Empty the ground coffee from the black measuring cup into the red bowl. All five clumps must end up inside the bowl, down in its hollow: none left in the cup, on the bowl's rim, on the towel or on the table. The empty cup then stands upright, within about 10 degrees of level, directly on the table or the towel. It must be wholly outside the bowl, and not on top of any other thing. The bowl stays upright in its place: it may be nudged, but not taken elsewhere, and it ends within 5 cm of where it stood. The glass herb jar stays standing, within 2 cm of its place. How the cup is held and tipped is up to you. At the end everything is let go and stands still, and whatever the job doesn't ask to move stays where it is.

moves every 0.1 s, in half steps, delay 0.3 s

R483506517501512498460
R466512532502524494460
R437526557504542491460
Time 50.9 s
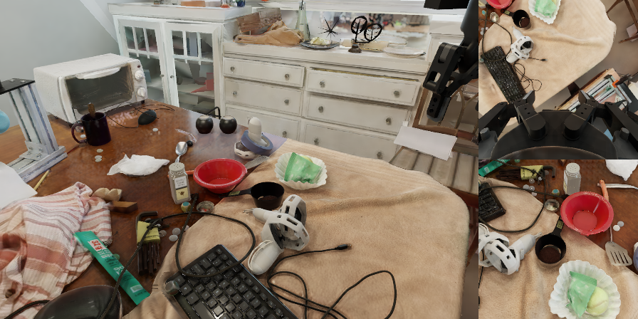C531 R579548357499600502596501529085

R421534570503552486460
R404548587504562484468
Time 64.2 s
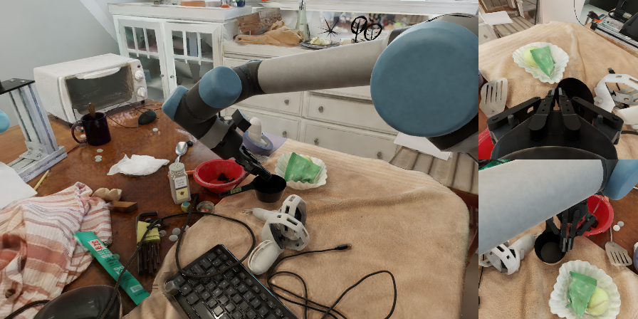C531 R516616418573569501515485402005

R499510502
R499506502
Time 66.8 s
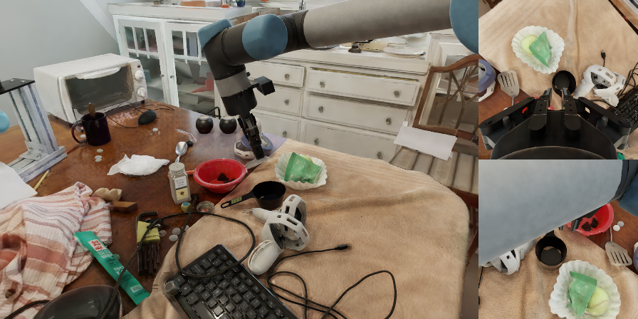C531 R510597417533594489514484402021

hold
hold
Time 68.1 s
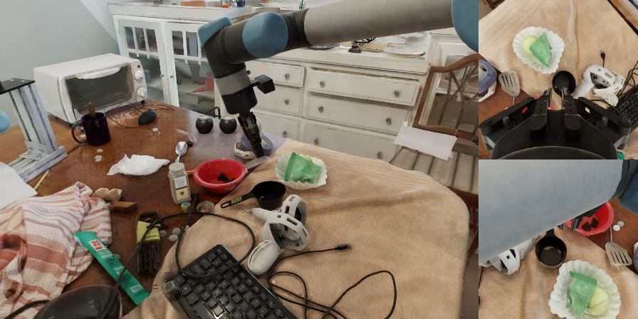C531 R510597417533594489514484402021

done
